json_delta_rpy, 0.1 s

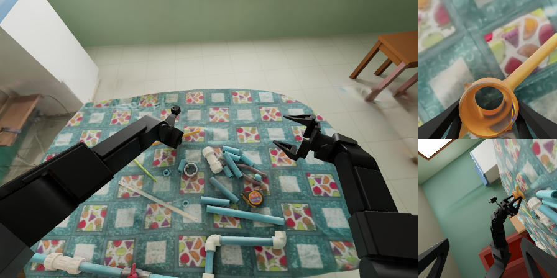R 532 -193 164, 47 88 -7, -49 19 -85, 88. L 588 177 29, 29 -15 -94, -46 -89 0, 58. Base. Camera 219 21 654, 50 2 -86, 0 -100 -3

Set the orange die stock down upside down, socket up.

{"left": {"position": {"x": 0.2, "y": 0.0, "z": -1.1}, "grip": 0.79}}
